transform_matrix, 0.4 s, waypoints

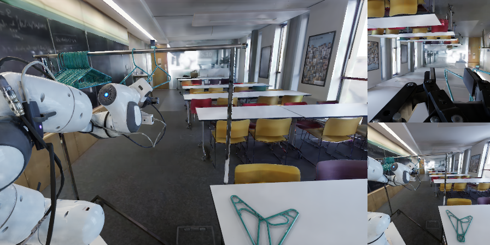R 506 178 601, 86 43 -26, -45 89 0, 44. Camera -49 -525 772, 71 64 -31, 66 -75 -3
matrix: -0.234 -0.448 0.863 0.506 -0.120 0.894 0.431 0.178 -0.965 -0.003 -0.263 0.601; gripper: 0.044

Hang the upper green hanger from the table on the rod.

matrix: -0.386 -0.570 0.725 0.542 -0.278 0.822 0.498 0.066 -0.880 -0.009 -0.475 0.478
